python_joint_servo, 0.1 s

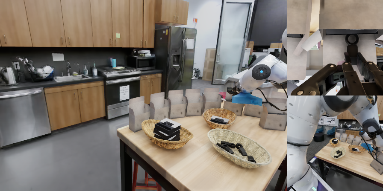R joints -29 27 -11 -97 -131 179 139, 635 -443 131, 60 -58 -55, 69 72 0, 17. Camera 77 516 423, 84 -45 -31, -47 -88 1
arm.servo_j([-0.502, 0.468, -0.196, -1.686, -2.283, 3.123, 2.426])
arm.gripper.move(0.017)

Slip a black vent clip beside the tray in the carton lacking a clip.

arm.servo_j([-0.513, 0.452, -0.175, -1.722, -2.313, 3.100, 2.452])
arm.gripper.move(0.000)
